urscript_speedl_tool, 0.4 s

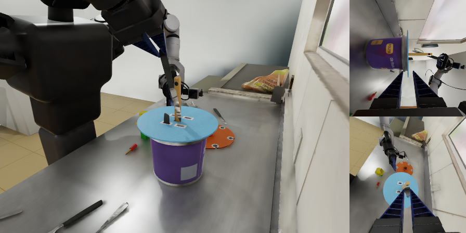R -32 60 501, 42 65 64, 91 -32 -28, 17. L -3 255 679, 8 0 -100, 0 -100 0, 29. Camera 424, 0 41 91, 100 0 0

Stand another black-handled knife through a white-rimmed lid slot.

speedl(in_tool([0.011, 0.028, 0.020, 0.02, 0.26, 0.43]), a=5) # right
rq_move(255) # right
speedl(in_tool([0.000, 0.000, 0.000, 0.00, 0.00, 0.00]), a=5) # left
rq_move(181) # left
